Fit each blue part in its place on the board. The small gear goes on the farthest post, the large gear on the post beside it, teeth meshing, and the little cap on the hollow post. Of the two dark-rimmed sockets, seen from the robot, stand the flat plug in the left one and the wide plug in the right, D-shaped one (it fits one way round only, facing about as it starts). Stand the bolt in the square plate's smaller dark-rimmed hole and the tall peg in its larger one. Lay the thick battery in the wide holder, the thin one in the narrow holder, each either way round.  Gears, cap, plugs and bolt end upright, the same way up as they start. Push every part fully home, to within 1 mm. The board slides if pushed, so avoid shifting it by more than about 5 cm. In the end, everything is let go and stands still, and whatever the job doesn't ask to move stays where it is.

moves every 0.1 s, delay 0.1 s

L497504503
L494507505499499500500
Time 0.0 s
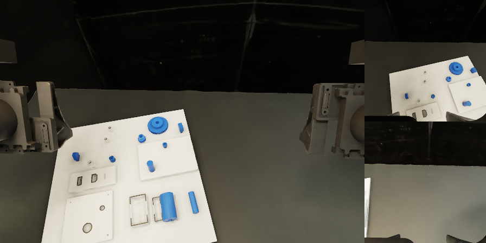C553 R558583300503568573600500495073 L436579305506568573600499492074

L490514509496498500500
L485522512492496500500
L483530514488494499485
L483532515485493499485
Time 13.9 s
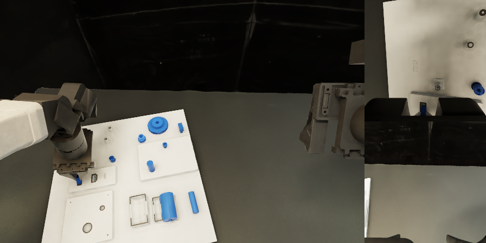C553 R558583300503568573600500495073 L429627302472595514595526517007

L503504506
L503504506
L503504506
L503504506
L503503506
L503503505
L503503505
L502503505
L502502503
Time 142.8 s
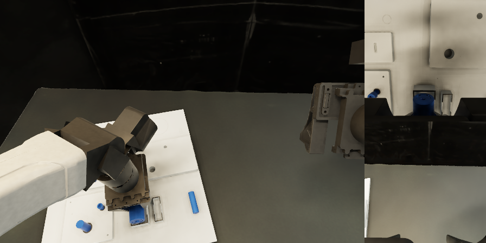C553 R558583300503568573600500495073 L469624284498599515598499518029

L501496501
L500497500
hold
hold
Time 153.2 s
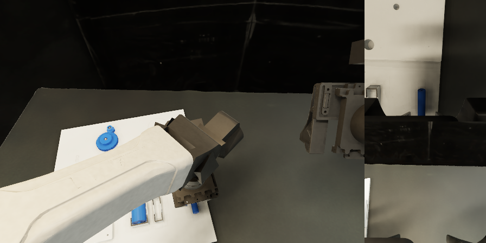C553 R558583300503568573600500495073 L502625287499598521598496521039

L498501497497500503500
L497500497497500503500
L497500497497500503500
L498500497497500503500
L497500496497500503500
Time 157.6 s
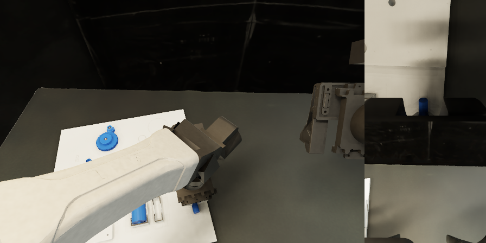C553 R558583300503568573600500495073 L501631288496598520598499521012

L496472500
L491464499501501497490
L478465497501501496490
L468466495502502495490
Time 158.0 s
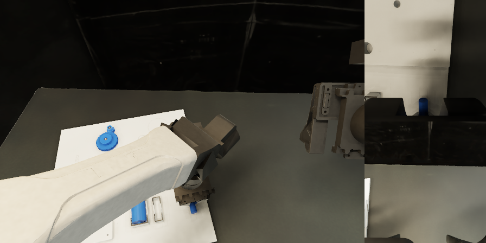C553 R558583300503568573600500495073 L499629288495598519598501521012

L469474493501502496490
L471484492500503497490
L477491492500503497490
L478493491501503496490
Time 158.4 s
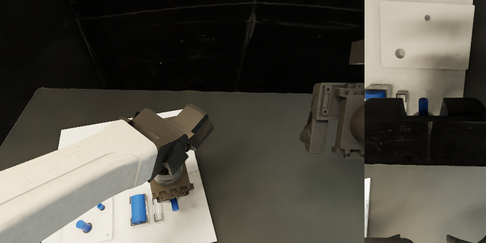C553 R558583300503568573600500495073 L488624287496598518598500521012

L486490496502503495490
L493490501504503494490
L498493504505502494490
L498496502504502495490
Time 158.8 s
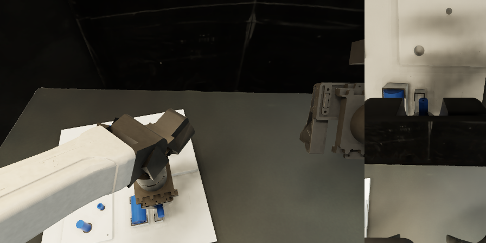C553 R558583300503568573600500495073 L481625285496599516598501519012

L498495502504501495490
L500493503504501495490
L502493503504501495490
L504494503503501496490
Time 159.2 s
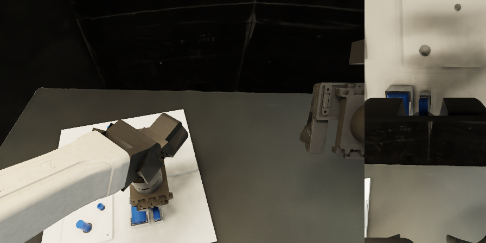C553 R558583300503568573600500495073 L479628284495599515598502519012

L504494502502501496490
L503495502502500497490
L503495502502500497490
L503495501502500497490
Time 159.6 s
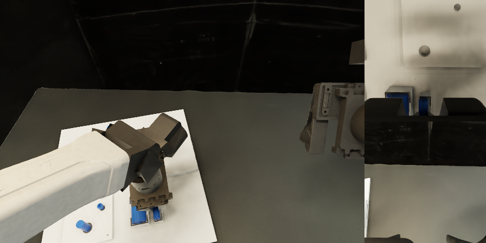C553 R558583300503568573600500495073 L479628284496599515598501518012

L503495501502500497490
L503495501502500497490
L503495501502500497490
L504495502502500497490
L503495501502500497490
L503495501502500497490
L502495501
L502495502
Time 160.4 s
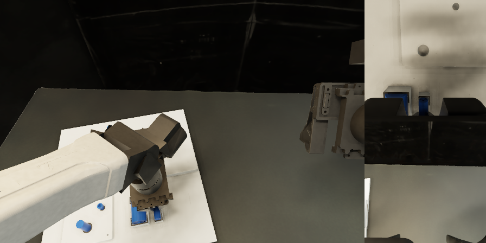C553 R558583300503568573600500495073 L479628284498599516598499518012

L501497502
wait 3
L500501500
L500502499499500500490
L500504499
L500505499498500501490
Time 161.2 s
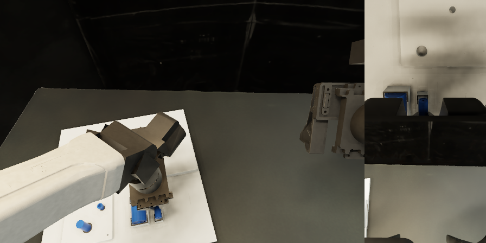C553 R558583300503568573600500495073 L480627285499599517598498518012

L499506499
L499506498498500502490
L499506498498500502490
L499506498498500502490
L499506498498500502490
L499506498498500502490
L499506498
L499506498
L499505498
L500503499
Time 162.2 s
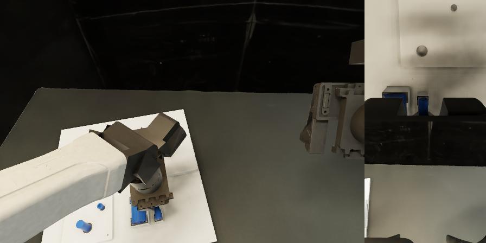C553 R558583300503568573600500495073 L480628284499599516598498518012

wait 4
L500499501
L499499502500499499490
L499499502
L500499502
L499500502
L499500502
L499501502500499500490
L499503501
L499504501499499501490
L498504501
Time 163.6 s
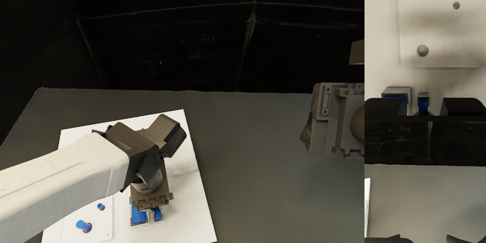C553 R558583300503568573600500495073 L480629284498599515598499518012

L499503501
L499501501
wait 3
L500501501501500500490
L500501501503500500490
L500501501505500501490
L501501501506501501490
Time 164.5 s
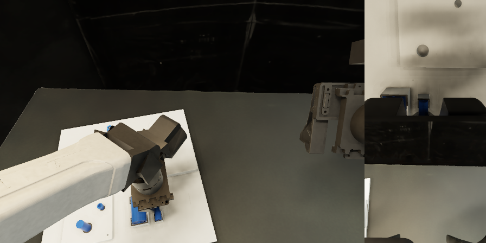C553 R558583300503568573600500495073 L480630284498599514598499518012

L500501500506501501490
L499501501506500501490
L499502501505500501490
L499502501505500502490
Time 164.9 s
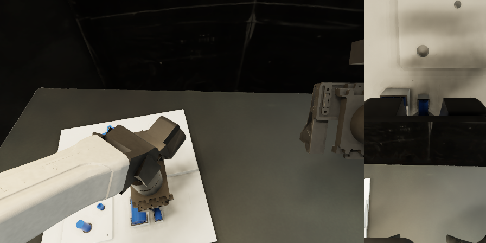C553 R558583300503568573600500495073 L480630284499599515598498519012

L499503501505500502490
L499504501505500502490
L499504501505501502490
L499504501504501502490
L499504501504501502490
L499504501504501502490
L499503501504501502490
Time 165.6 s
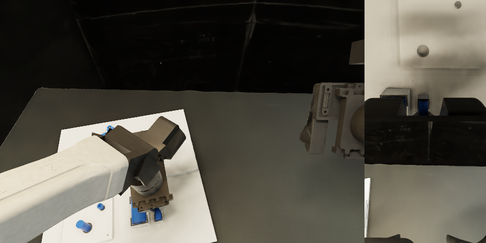C553 R558583300503568573600500495073 L480630284499599516598498519012

L499504501504500502490
L499504501503500502490
L499504501503500502490
L499504501503500501490
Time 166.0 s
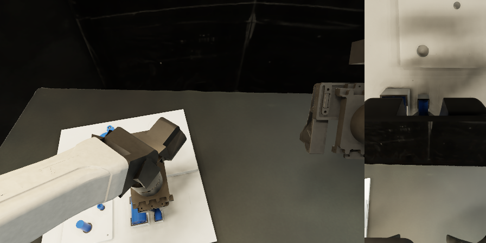C553 R558583300503568573600500495073 L480630284498599517598498519012

L499504501503500501490
L499504501503500501490
L499504501
L499504501
L499502501502500502514
L499501501502500502513
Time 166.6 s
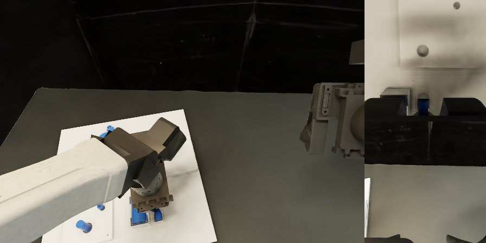C553 R558583300503568573600500495073 L480630284499598517598498519012

L499501501502500502513
L494501499501501504500
L495496499502501503500
L496492500
